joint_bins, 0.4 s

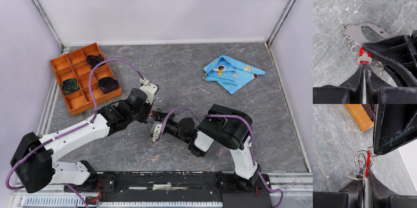R joints 53 117 28 86 -5 -46, 276 50 77, 53 85 -5, 61 -34 72, 7. L joints -46 74 48 -17 -11 -10, 260 72 131, 63 -39 -67, -52 -85 1, 2. Camera -164 2 955, 49 4 -87, 1 -100 -4

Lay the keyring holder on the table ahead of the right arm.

130 132 128 133 130 128 0 127 127 125 129 127 127 1
